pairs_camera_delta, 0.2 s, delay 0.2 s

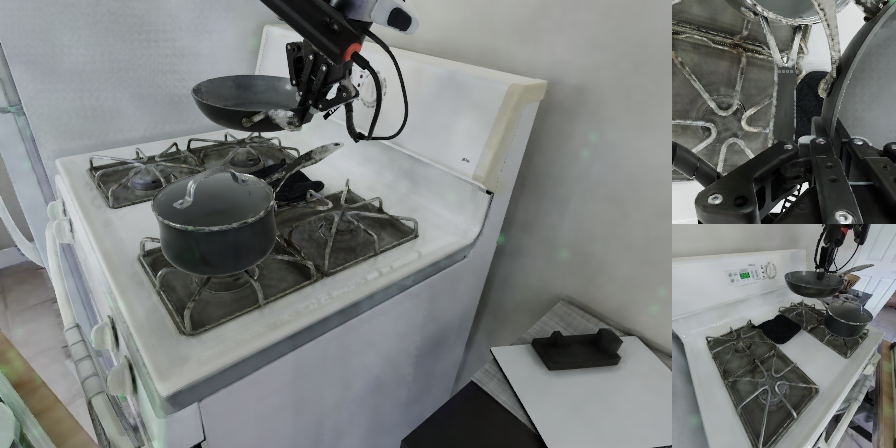R -48 -170 628, -37 63 68, -69 -68 24, 8. Camera 437, 5 -85 -52

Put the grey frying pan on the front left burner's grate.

position x=-51 y=-25 z=+28 rotation rx=-0.5 ry=-2.5 rz=-2.7 grip=-8
